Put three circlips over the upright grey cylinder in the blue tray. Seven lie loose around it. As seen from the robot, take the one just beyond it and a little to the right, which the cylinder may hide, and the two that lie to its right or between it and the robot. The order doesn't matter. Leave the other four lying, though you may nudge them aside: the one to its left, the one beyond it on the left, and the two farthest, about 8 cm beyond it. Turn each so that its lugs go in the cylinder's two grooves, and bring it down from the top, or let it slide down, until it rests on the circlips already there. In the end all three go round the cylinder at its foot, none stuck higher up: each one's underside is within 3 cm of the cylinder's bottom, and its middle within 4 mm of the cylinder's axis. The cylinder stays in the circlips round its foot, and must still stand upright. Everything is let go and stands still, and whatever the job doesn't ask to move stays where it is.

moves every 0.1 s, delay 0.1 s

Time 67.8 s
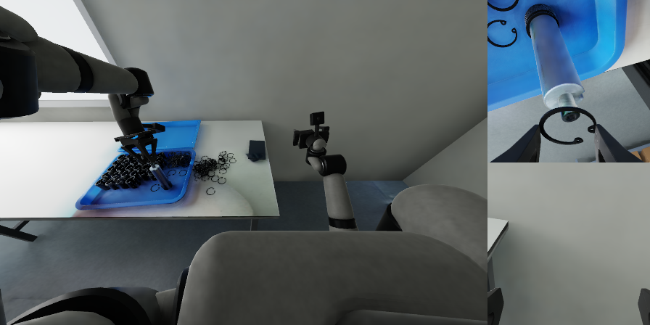C545 R568582388502512599599485499089e568607261 L418582337518591462596475486035e438504288

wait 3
L500503500500499499500
L501506500
L500508499
L499508499e506502505
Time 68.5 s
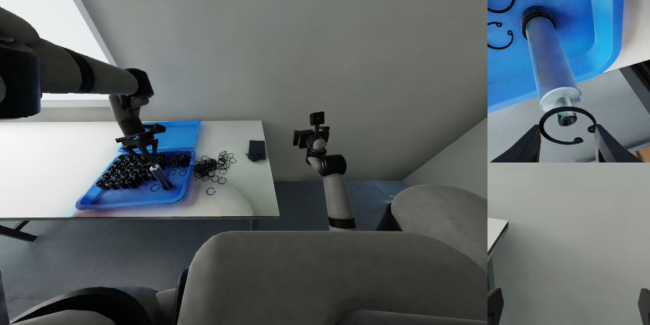C545 R568582388502512599599485499089e568607261 L419583337519590462596474486035e438504289

L498508499e507501506
L497507501
L500503504
L500504501
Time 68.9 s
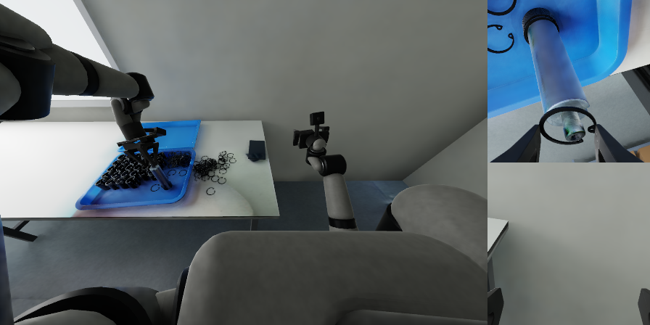C545 R568582388502512599599485499089e568607261 L419585337519590462596474487035e439505290

L499507500
L501506498
L502504497e505499502
L502502497e505498502
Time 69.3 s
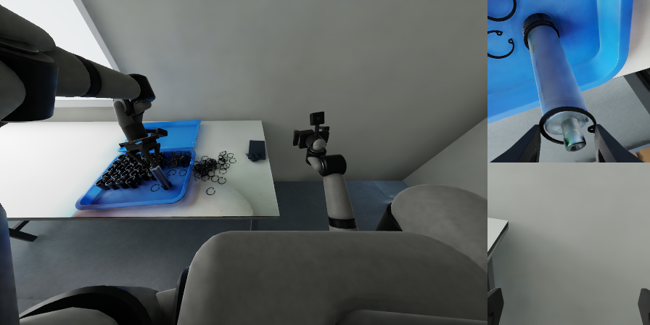C545 R568582388502512599599485499089e568607261 L420588336521590461595473487035e440505290

L501500500
L502500501
L502502499
L502503498
